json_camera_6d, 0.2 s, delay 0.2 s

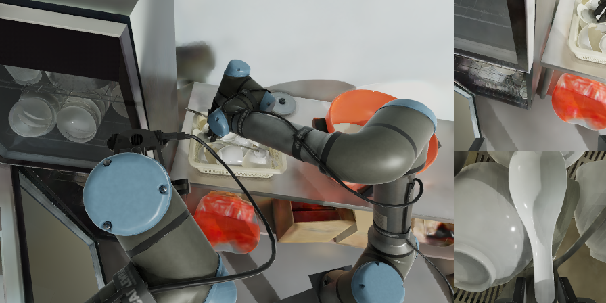R -61 -60 1031, -29 65 70, 37 75 -55, 29. L -156 80 538, -20 12 97, 97 -11 22, 88. Camera 932, 11 -57 -82
{"right": {"position": [-0.061, -0.060, 1.031], "rotation": [0.879, -0.101, 0.465, 0.375, 0.749, -0.546], "gripper": 0.029}, "left": {"position": [-0.156, 0.080, 0.538], "rotation": [-0.136, -0.986, 0.097, 0.970, -0.113, 0.216], "gripper": 0.088}}

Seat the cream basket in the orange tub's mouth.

{"right": {"position": [-0.052, -0.075, 1.016], "rotation": [0.880, -0.103, 0.464, 0.374, 0.751, -0.543], "gripper": 0.045}, "left": {"position": [-0.156, 0.080, 0.538], "rotation": [-0.136, -0.986, 0.097, 0.970, -0.113, 0.216], "gripper": 0.088}}
